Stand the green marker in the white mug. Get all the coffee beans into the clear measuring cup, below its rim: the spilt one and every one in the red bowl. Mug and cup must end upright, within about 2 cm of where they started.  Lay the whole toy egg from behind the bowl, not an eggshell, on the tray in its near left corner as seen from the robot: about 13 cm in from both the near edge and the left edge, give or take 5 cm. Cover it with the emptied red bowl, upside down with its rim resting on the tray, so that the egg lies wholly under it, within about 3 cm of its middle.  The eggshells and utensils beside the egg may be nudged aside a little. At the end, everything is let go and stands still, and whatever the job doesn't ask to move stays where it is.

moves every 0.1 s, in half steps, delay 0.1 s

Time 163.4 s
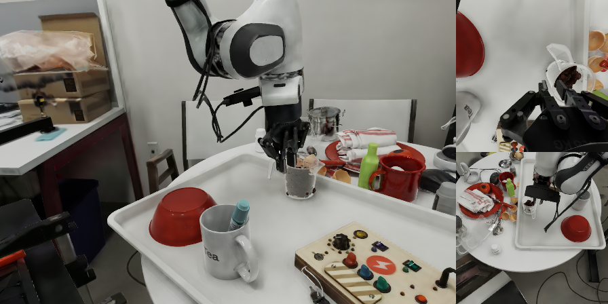C523 R528582408507600506581490558021e457440350

hold
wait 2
R497476497498496499500
R495452496498492499500
R500434500498480499500
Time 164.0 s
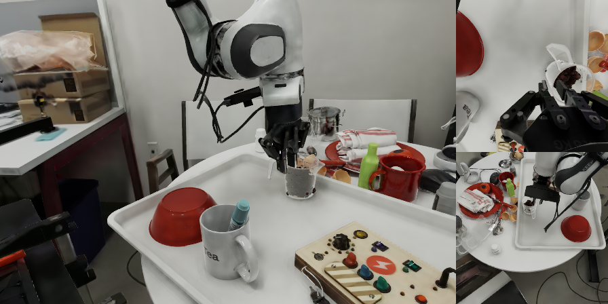C523 R528581409508599506580490559021e457439349

R503422500496468499500
R510436501496460499500
R517456502496454499500
R522476506496450499500
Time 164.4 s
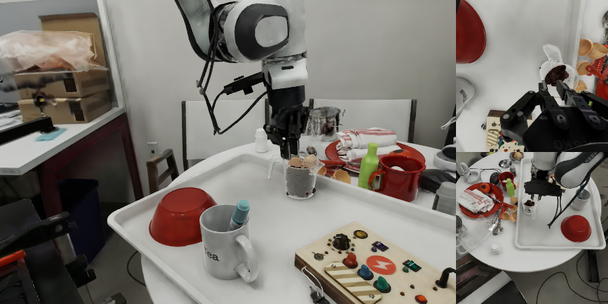C523 R530573411508599507568489572021e457436347

R525488508493448499500
R526494512493448499494
R530500518494448498494
R531504522494446498493
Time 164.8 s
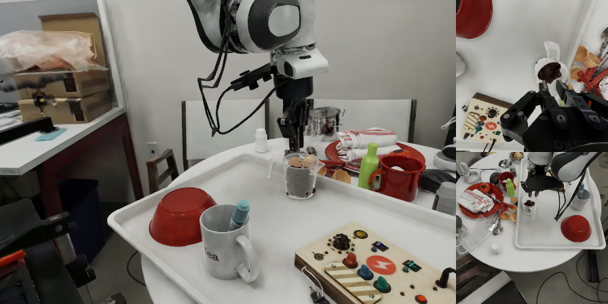C523 R534571412507600507550491586017e459436345

R534506522494446498500
R534508522494446498500
R536506523494448498500
R536506523494448498500
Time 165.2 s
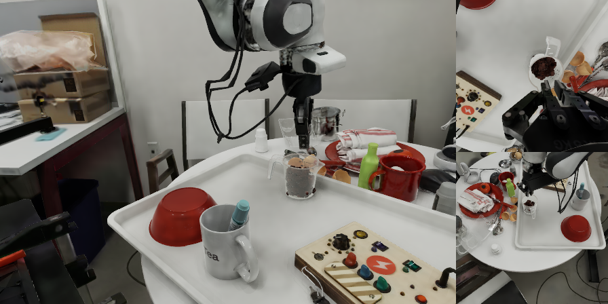C523 R539571414507600507524492597013e463440344

R534506525494446498500
R534508525494446498495
R534508525494446498495
R534508525495446496495
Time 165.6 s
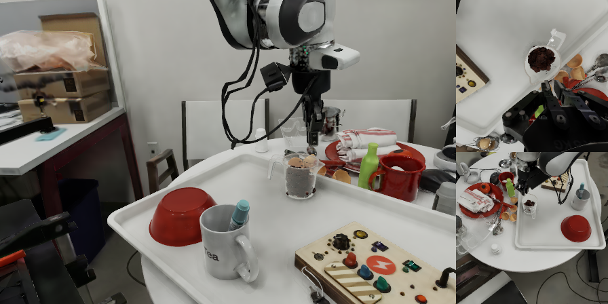C523 R544571417506600507494494600008e467445343

R533508526495446496500
R533508526494446498500
R533508526494446498500
R533510529494446498500
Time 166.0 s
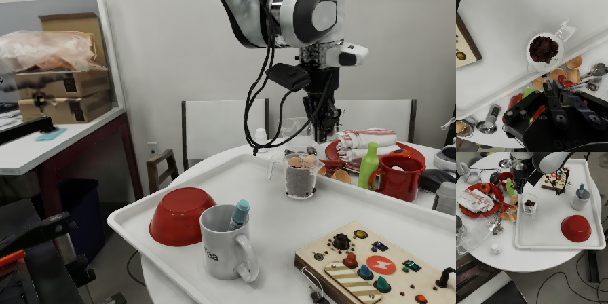C523 R549570420506600507467496594007e471450342

R533510529495446496500
R527532527495450496495
R523554523495452496495
R514570518495460496500
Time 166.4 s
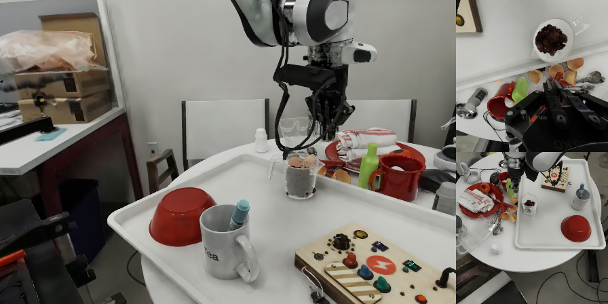C523 R554572422505600507444497583002e474457342

R505574515497470497500
R501568514497478497500
R501552514497484497500
R501540514497486497498
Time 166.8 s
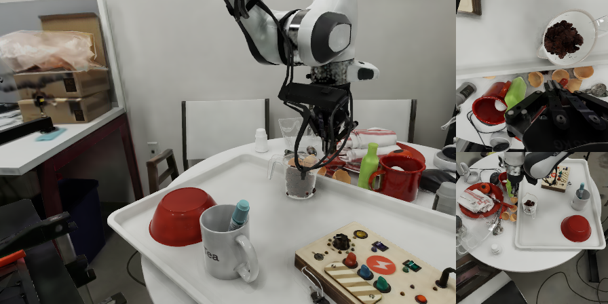C523 R555581422504600506435498576002e475464343

R499532513498488496498
R498528511498490499498
R495526512498490499498
R495524512498490499498
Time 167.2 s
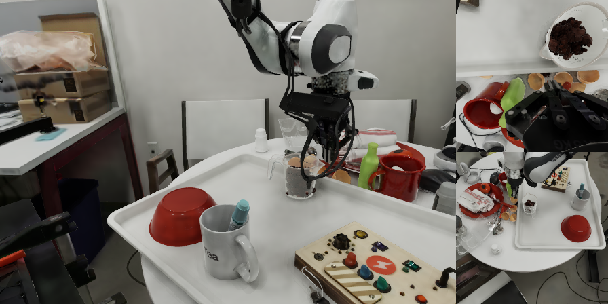C523 R555586423504600506431498573002e476469343

R495524509497492497498
R495524509497492497498
R495518509497494497498
R494514510498494499498
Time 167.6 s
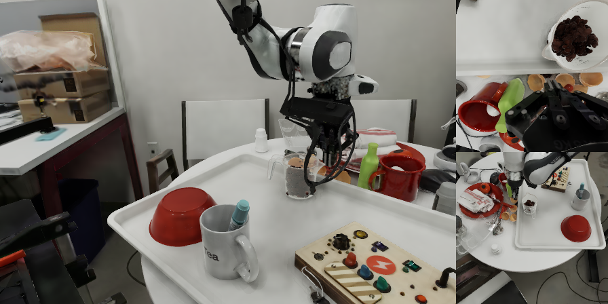C523 R556588423504600506430499571002e476471343

R494510510
R492508509
R491506508
R491506508
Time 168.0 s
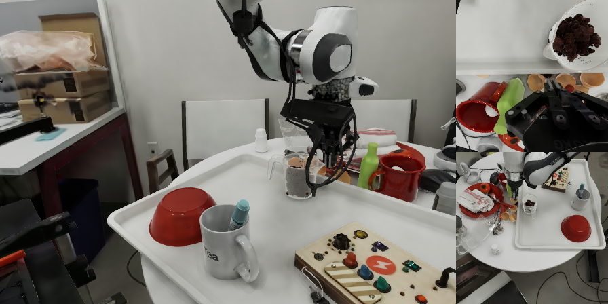C523 R556588423504600507429498570002e476472343

R492506506
R493504505
R497502503
hold
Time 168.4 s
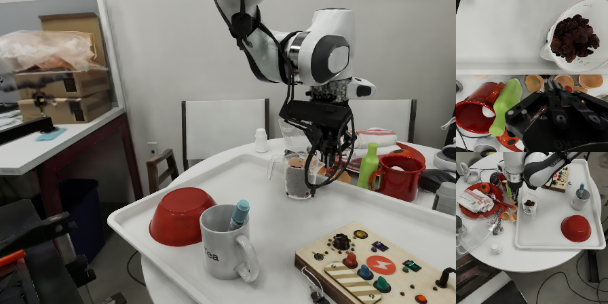C523 R555589424504600506428499569002e476473344

hold
hold
hold
hold
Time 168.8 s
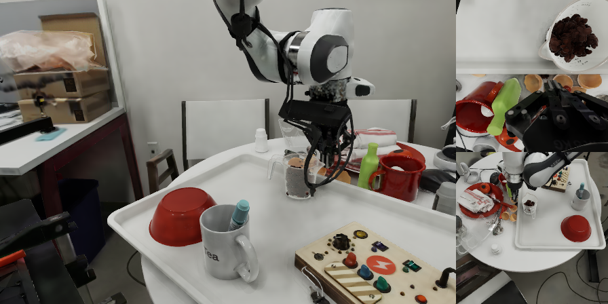C523 R555589425504600506428499569002e476473344

hold
R503510500
R504518501
R504526501
R505532504
R505532504
R505528504
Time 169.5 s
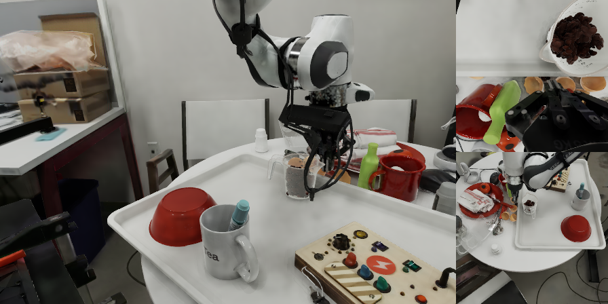C523 R555593424504600506428499569002e476476344

R506522502
R506514502
R504508501500500497514
R504502501
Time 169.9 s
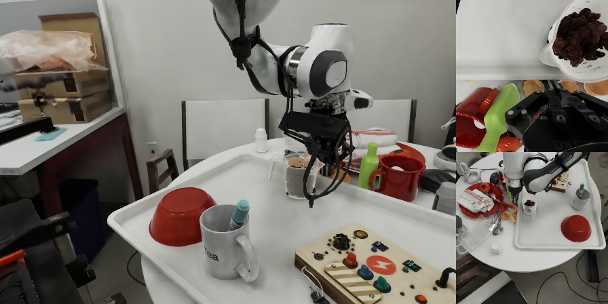C523 R555596425504600506428499570004e475480345

R506500500500500497508
R506500500
R505500497500500497504
R507502495501500498507
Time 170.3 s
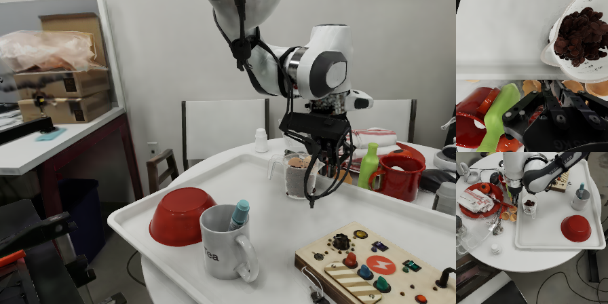C523 R555596425505600505428500569013e475481345

R507502495501500498512
R505504497501500498506
R505504497501500498511
R505504497501500498507
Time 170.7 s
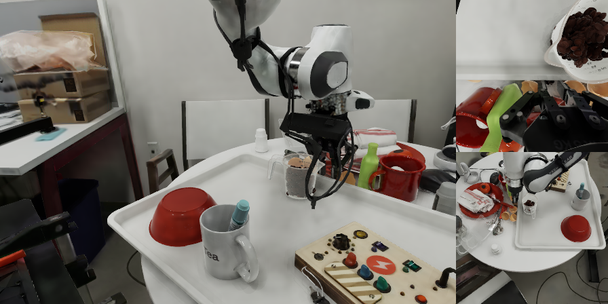C523 R556596424505600505428500569026e475481345

R507506498501500498505
R504508498
R503512500
R503516500
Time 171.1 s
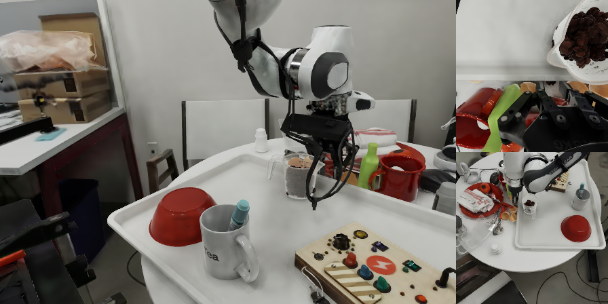C523 R556597423505600505428501570031e475481345

R503518500
R502520501
R500520500
R500520500
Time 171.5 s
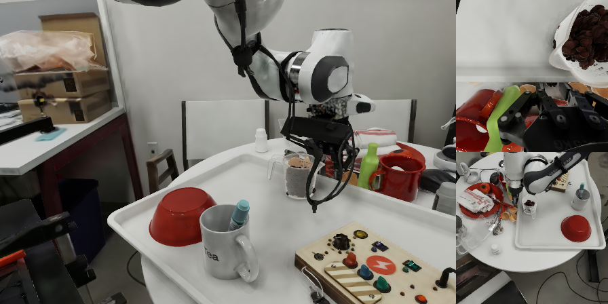C523 R556599423506600505428501570031e475483345

R497518500
R497516500
R497514500
R497512500
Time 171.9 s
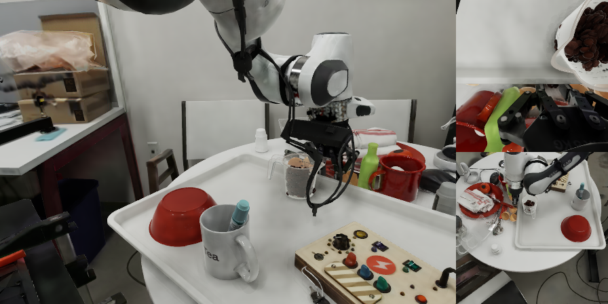C523 R557600423506600505428501570031e475484345

R497510500
R497508500
R497506500
R497506500
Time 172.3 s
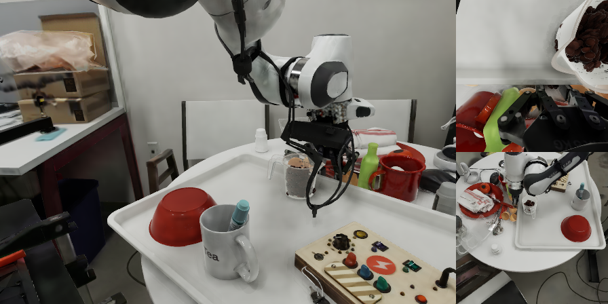C523 R557601423506600505428501570031e475485345

R497506500
R497506500
R498504499
R498504499
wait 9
R494500498
R493502496
R493502496
R493500496
R493500496500500503469
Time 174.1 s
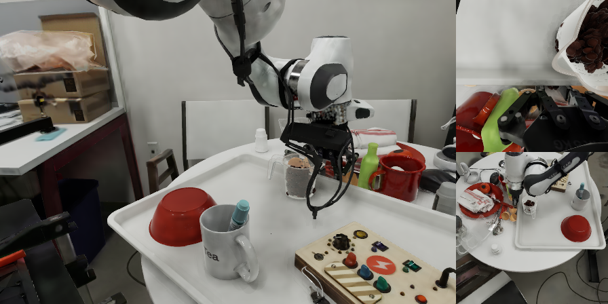C523 R557601424506600506428501569031e475486345

R493500496500500503469
R493500496500500503471
R494494495499502502481
R494494495500502503485
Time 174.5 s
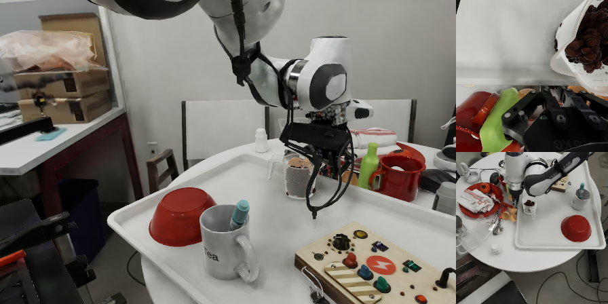C523 R556601424506600506428500569015e475485345

R494494495500502503485
R494494495499502502485
R494494495
R494494495
R494494495
R495494496
R498492499
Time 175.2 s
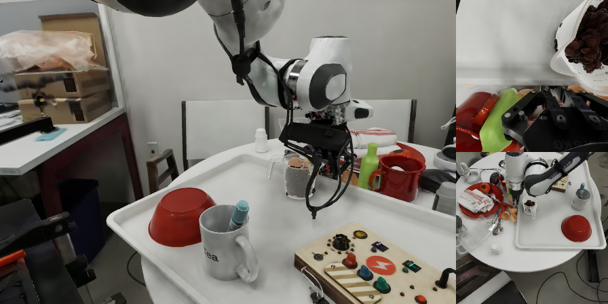C523 R556601424506600506428500569015e475485345

R503492503
R506484505
R509478508
R508462509
R508448509
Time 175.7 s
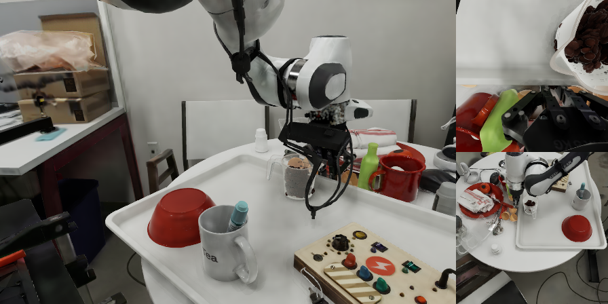C523 R555601423506600505427500569015e475484345

R508430509
R506416508
R505404507
R506390505
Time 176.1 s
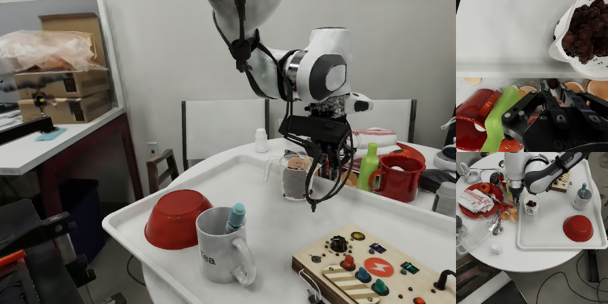C523 R555596423505600505427501568015e475479344

R500404503
R496426502
R496452505
R498472509
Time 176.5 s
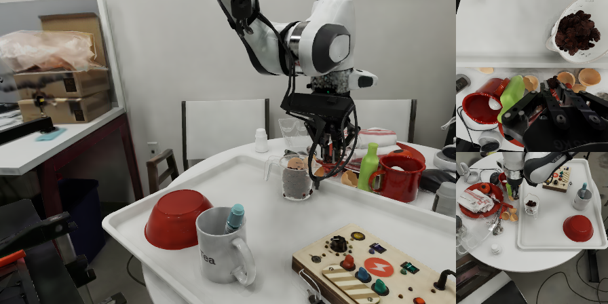C523 R556584423506600504427501568015e476469343

R501482511
R504486514
R507484517
R510482519506504500490
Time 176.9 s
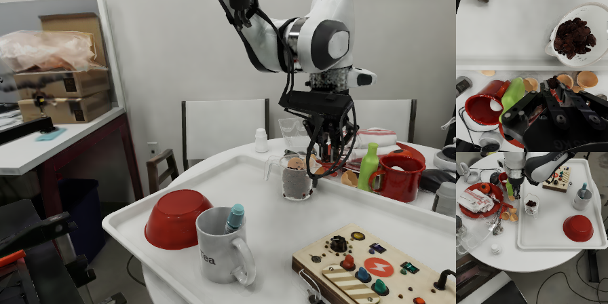C523 R555583421505600504427501569015e475466343

R510482519
R507488517
R505494512
R503500508
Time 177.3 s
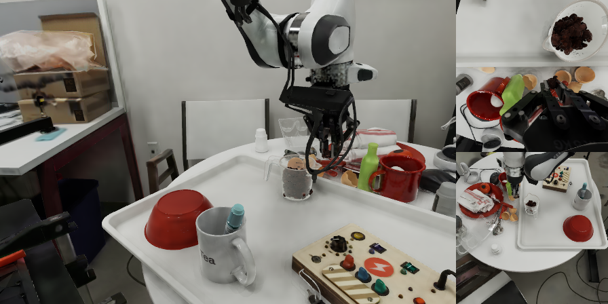C523 R555581423506600505428500570015e475465343

R502504504
R502506501
R502508501
R502508501
R503506503
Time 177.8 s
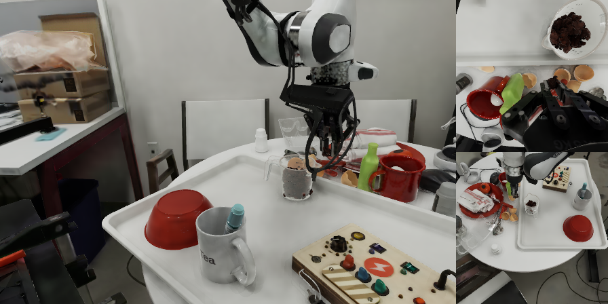C523 R555581423505600506428500570015e476466343

R503506503
R502504501
hold
hold
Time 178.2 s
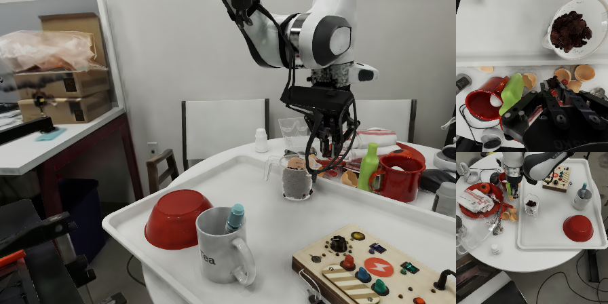C523 R556581424505600506429500570015e476466343

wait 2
R498476499
R497454497
R471436485497504503490
R443420468493508505490
R413436453491514508490
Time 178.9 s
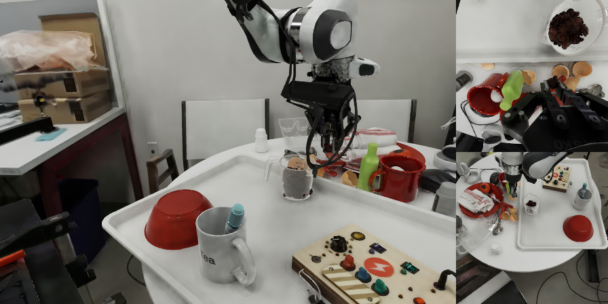C523 R556578425506600507429499570015e475464343

R396454443489518509490
R392472438489518509490
R413482445492516506490
R430498452495512503490
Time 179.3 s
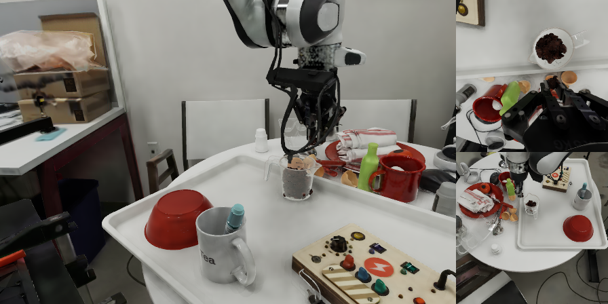C523 R545572421501600503434499575015e473453341

R448508459497510500490
R458514466497510497490
R467514471498510496490
R477512477498508496490
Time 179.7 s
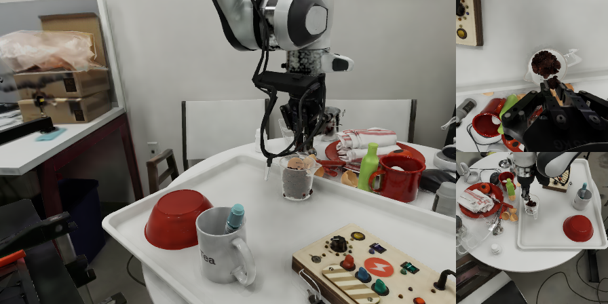C523 R538575417498600500437498577015e471448340

R487508481500506494490
R495506485500504494490
R499508486500504494490
R501512487500504494490
